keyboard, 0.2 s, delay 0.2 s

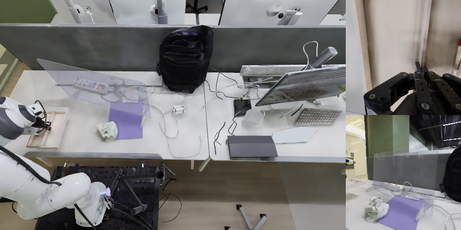R -821 974 387, -2 100 0, -100 -2 0, 5. Camera 1106, -1 90 44, 100 1 0

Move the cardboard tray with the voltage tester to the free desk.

> a26 f3 w1 x5
